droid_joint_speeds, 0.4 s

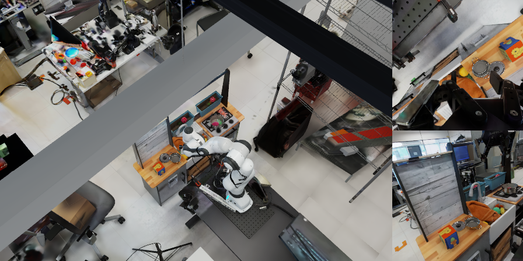R joints -7 -8 19 -142 4 136 47, 455 98 539, 1 2 -100, 62 79 2, 60. Camera -612 942 3153, 39 -34 -86, -64 -76 1

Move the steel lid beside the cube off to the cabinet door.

[0.03, 0.39, -0.01, 0.20, -0.21, 0.15, 0.63, 0.40]
